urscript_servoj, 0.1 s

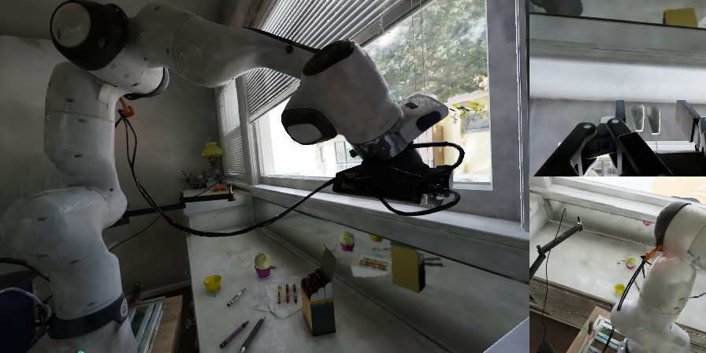R joints -5 8 -17 -117 67 149 -87, 674 -197 316, 70 21 -68, -27 96 2, 52. Camera 267 -531 415, 25 97 -6, 96 -26 -9
servoj([-0.0787, 0.1415, -0.2935, -2.0353, 1.1682, 2.5929, -1.5184])
rq_move(105)

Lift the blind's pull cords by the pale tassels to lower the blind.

servoj([-0.0721, 0.1551, -0.2921, -2.0232, 1.1666, 2.6177, -1.5173])
rq_move(220)
